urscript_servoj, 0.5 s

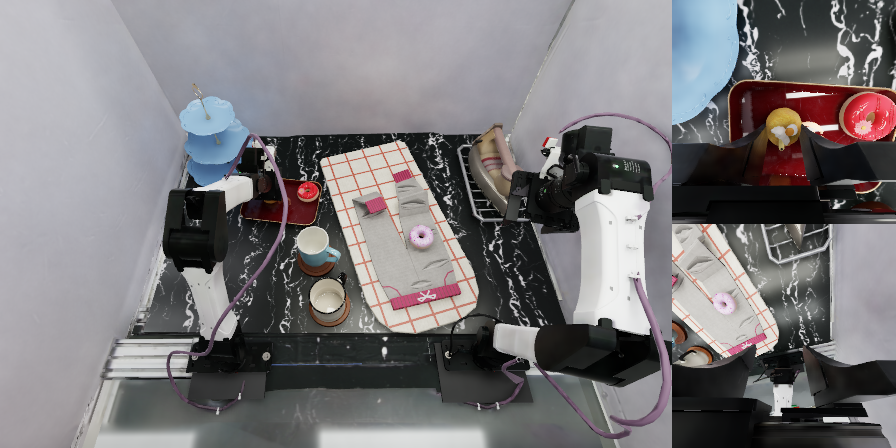R joints -13 74 87 -80 0 0, 230 -361 249, 39 -10 -92, -24 -97 0, 76. L joints -4 118 75 -9 0 0, 487 263 23, 63 -5 -77, -8 -100 0, 48. Camera -124 33 850, 51 2 -86, 0 -100 -3
servoj([-0.2197, 1.2976, 1.5171, -1.3905, 0.0034, 0.0075]) # right
rq_move(41) # right
servoj([-0.0745, 2.0554, 1.3083, -0.1539, -0.0007, 0.0044]) # left
rq_move(120) # left

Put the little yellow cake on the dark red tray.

rq_move(40) # right
servoj([-0.0745, 2.0556, 1.3083, -0.1538, -0.0006, 0.0079]) # left
rq_move(74) # left
